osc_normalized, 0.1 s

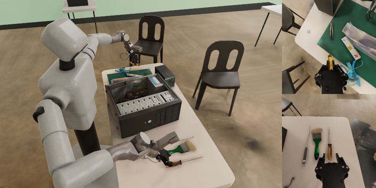R 529 -189 67, 61 22 -77, 34 -94 0, 45. L 225 768 67, 38 -7 -92, -55 -82 -16, 14. Camera 440 -727 959, -9 76 -64, 99 11 -1

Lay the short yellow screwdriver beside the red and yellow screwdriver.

[0.000, 0.000, 0.000, 0.000, 0.000, 0.000, -0.30, 0.000, 0.000, 0.000, 0.000, 0.000, 0.000, 1.00]
